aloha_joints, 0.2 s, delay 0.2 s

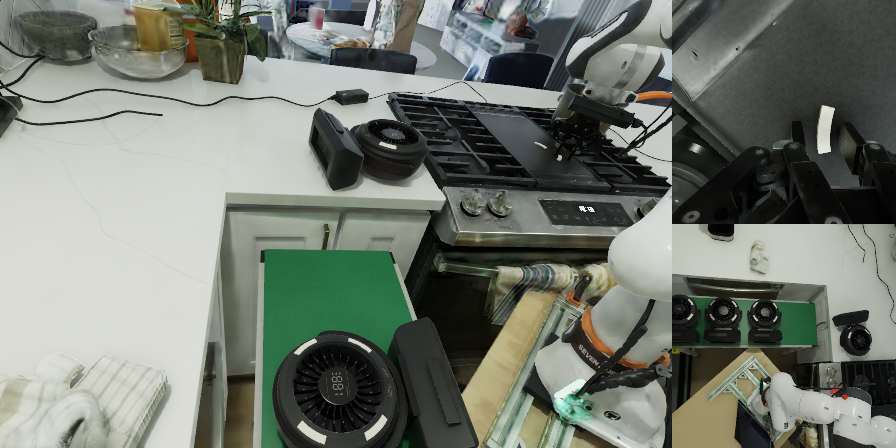R joints -40 19 -28 -108 12 126 8, 261 -572 63, 1 -2 -100, 99 14 1, 33. Camera 180 637 486, 44 -64 -63, -74 -66 15
[-0.694, 0.337, -0.492, -1.879, 0.209, 2.192, 0.144, 0.37]

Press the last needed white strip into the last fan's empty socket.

[-0.701, 0.357, -0.489, -1.847, 0.213, 2.165, 0.141, 0.37]
